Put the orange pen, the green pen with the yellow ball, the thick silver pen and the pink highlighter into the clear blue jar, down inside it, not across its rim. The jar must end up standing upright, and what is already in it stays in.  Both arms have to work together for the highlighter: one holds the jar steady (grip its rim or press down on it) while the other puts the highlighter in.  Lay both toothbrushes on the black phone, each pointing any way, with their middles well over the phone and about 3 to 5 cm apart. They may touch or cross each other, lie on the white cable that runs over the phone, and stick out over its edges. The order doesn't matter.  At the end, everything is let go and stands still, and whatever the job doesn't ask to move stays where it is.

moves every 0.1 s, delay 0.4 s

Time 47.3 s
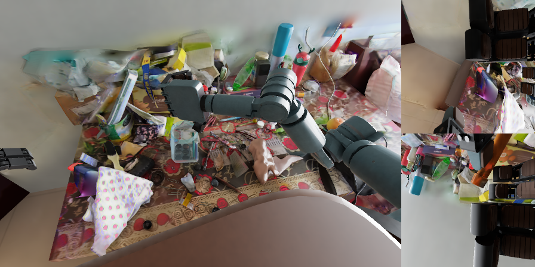C549 R495594375539518590589517458015e586607328 L382606304483596520548490587114e380612245 E478549

R500507500
R500513500
R500515500
R500515500e499516484
R500515500e499517483
R500517498
R500509499
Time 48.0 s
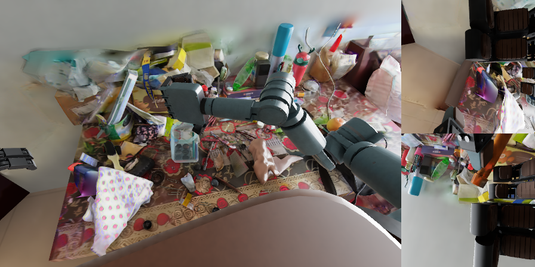C549 R495596374539517591589517459015e587608327 L382606304483596520548490587114e380612245 E478549

R498508498
R496511495
R496513493
R496513494e498510488
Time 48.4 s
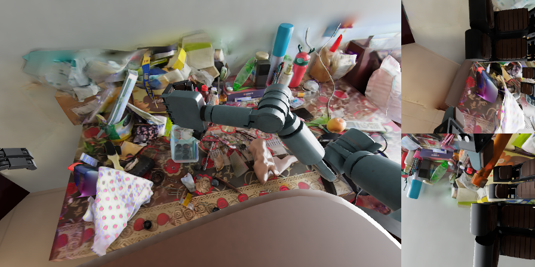C549 R495602374539517591589517458015e587613322 L382606304483596520548490587114e380612245 E478549

R496513494e498510488
R497509495
R497508495
R496511495
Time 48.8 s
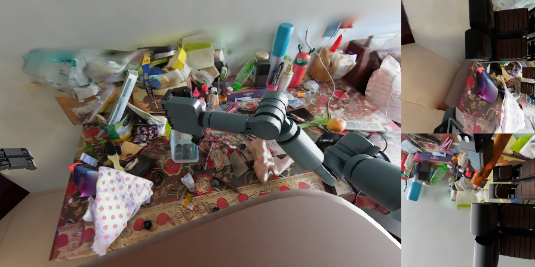C549 R493607372539516591589517458015e587615319 L382606304483596520548490587114e380612245 E478549

R495513494
R496513493
R496513493
R497509496
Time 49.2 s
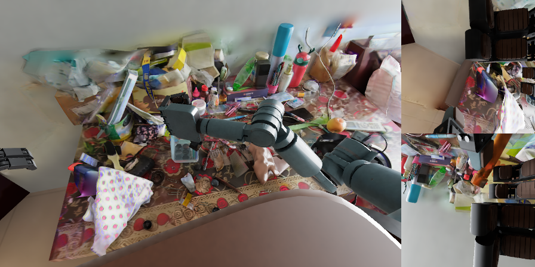C549 R492610371539517591589517458015e586618316 L382606304483596520548490587114e380612245 E478549

R499504498500500500525
R500501500500500500525
R500501500500500500511
hold
